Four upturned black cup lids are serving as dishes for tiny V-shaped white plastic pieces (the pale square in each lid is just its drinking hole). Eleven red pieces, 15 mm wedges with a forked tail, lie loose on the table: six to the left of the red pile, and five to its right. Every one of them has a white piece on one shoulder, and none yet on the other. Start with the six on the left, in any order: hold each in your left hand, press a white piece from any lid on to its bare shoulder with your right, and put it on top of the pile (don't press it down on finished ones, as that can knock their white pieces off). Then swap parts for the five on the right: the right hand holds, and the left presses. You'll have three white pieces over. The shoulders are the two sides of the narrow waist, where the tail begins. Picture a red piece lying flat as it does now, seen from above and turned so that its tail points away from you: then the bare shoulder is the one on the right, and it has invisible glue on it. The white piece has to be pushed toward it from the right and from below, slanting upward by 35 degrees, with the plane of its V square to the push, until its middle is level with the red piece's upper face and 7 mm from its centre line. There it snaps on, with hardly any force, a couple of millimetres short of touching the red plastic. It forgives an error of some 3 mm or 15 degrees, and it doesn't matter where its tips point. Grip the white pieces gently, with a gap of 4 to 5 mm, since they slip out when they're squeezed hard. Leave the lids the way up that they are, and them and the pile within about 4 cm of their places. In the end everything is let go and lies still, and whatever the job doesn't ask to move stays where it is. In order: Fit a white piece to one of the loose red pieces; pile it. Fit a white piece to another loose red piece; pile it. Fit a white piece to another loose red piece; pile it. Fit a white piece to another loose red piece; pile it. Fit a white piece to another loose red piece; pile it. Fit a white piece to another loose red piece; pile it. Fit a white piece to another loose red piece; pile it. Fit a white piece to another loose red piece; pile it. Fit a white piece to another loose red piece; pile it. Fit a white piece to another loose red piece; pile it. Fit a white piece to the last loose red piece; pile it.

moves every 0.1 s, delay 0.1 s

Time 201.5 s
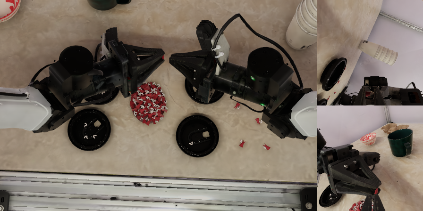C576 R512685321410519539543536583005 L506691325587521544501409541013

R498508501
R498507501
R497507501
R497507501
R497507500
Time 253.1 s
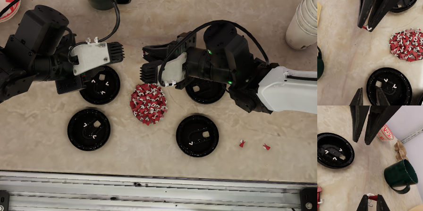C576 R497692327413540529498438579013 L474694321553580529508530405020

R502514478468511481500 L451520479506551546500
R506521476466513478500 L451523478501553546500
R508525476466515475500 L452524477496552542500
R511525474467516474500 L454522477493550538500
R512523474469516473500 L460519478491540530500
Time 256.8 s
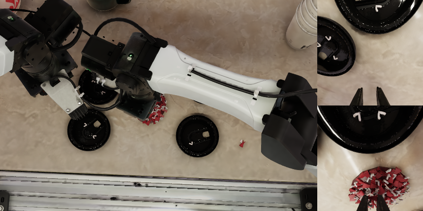C576 R497709304498600498544502590013 L453704313505600503420506441020

R500497501
R500497501
R499497501
R498495502
R497495502
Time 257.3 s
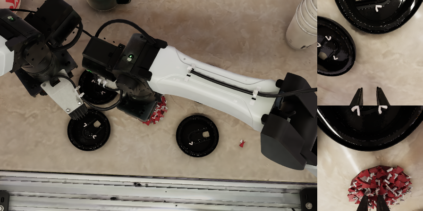C576 R498709304499600498544502590013 L453704313505600503420506441020

R497495502
R498495502501500502508
R498495502500500501509
R499495501500500501506
R499496501
R497496501
R497497501
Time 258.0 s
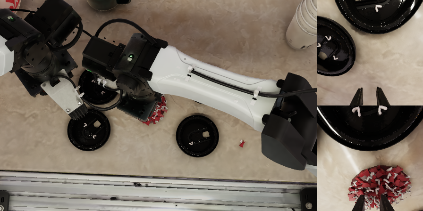C576 R498709304499600498544502590021 L453704313505600503420506441020

R497493501
R499491500
R500484499
R503479498
R507479497 L502500500
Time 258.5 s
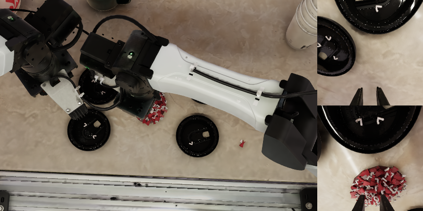C576 R496704305496600500544502590021 L453704313505600503420506441020

R512485495499501498500 L503500500
R522495491499501498511 L507500502
R528501488499502499511 L511500504501499499500
R533505488500502501508 L517500506
R530506490502503504500 L522500508
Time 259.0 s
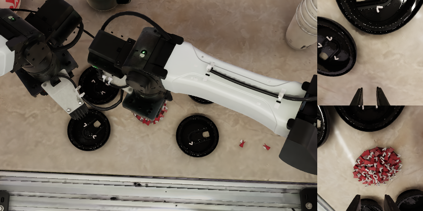C576 R504699301498600499544502590032 L455704313506600503420506441020

R527507492503503506500 L524501509
R526508494503504506500 L524501508501498499500
R526509496503505506500 L523501507
R527510496503505506500 L523500507502498499500
R529510495502506505500 L523500508
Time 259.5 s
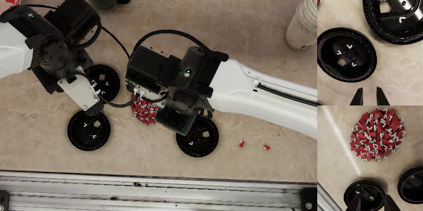C576 R517698296492600502544502590032 L463705315507600504420508441020

R529509495502506505500 L522501508
R529509494502506505500 L520505508
R531511493502506505500 L517509506500498501500
R532511493502506505500 L512513504498498502500
R531511493502506504500 L509515503498498503500
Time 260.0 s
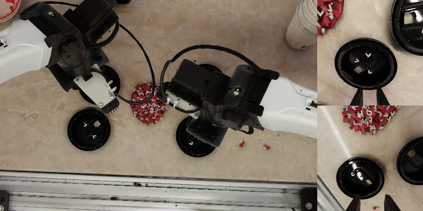C576 R530698291485599505547502588032 L469707316507600504420508440020

R531512493501506504500 L506513503498498503500
R531514492501506503500 L504511501498499503500
R532521492499506500500 L503507501
R529525492498505497500 L503505502
R520525495497505496500 L503503502
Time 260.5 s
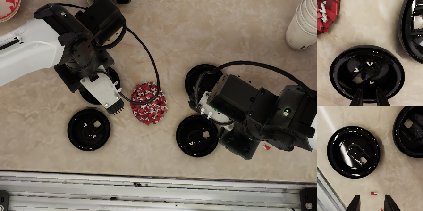C576 R542699287481598508549502587032 L470710317505600501420504440020

R516527495496504494500 L503504502
R513526496495504493500 L503504501
R512527496495504492500 L503505501
R513528496495504491500 L502505501
R512526496495504492500 L502505500
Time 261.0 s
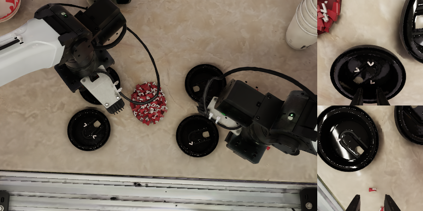C576 R545704286485599507550502586033 L470710317505600501420505440020

R512525496495504492500 L501506500499499502500
R511524497495503492500 L501507499
R511526496495503491500 L501506500
R511524496495503492500 L501502501
R510522496496503493500 L501500502
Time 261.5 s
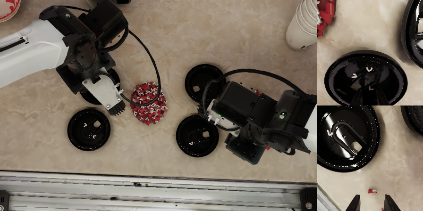C576 R547707285489599504550502586033 L470713316504600500421503439020

R510520496496503494500 L501500502500500501500
R510521496496503493500 L501502502
R511522496495503493500 L500502501
R510520496496503493500
R510518496496503494500
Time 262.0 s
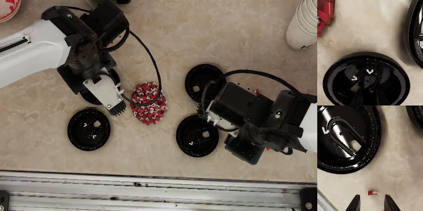C576 R547708285490599503551502586033 L470714316503600499421502439020

R509517496496503494500
R509517496496503494500
R509517496496503494500
R509515497497503495500
R506509498498503497500
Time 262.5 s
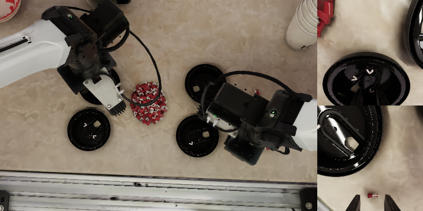C576 R549712284495600501552502586033 L470713316503600499421502439020

R502503500
hold
hold
hold
hold
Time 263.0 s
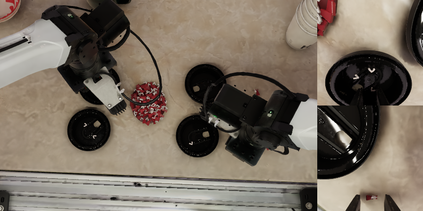C576 R549713284496600500554502584033 L470713317503600500421502439020

R501503499499499499500 L499503499499500501500
R502506498499499498500 L498506498498500502500
R503507498498499497500 L498509498498500502500
R503507498499499497500 L497510497497500502500
R503504498 L498507497
R502503499 L498507497
R502503498 L498507497
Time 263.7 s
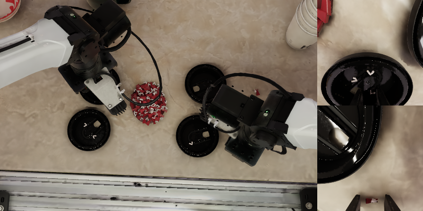C576 R550714284498600499554502584033 L470714317502600499421501439020

R502503498 L498507497
R502503498499499498495 L498507497
R502503498499499498495 L498507497
R502504498499499498492 L498507497
R502504498499499498495 L498507497
R502503498499499498484 L498507497498500501486
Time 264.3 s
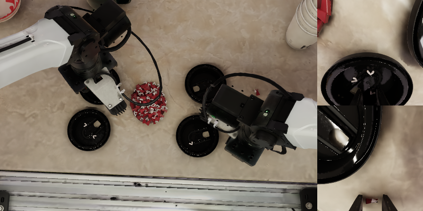C576 R550714284497600499554502584024 L470714317502600499421501439020

R503503498499499498487 L498507497498500501486
R503504497499499498492 L498507497498500501492
R503503498 L497507497
R503503498 L497507497
R503503498 L497507496
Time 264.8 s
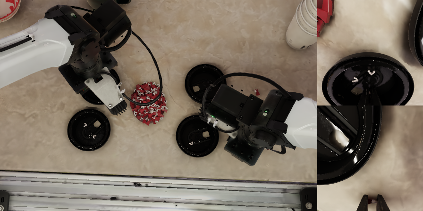C576 R550714284498600499554502584013 L471714317502600499421501439005

R502494498499500499500 L498497497499500501500
R500484499500500500500 L499486498500500500500
R500465499 L499468498
R499447500 L499451498
R494442503502502505500 L501446500502497497500
R493446504503505507500 L501448499503495495500
R491463507503513511500 L501458497506486490500
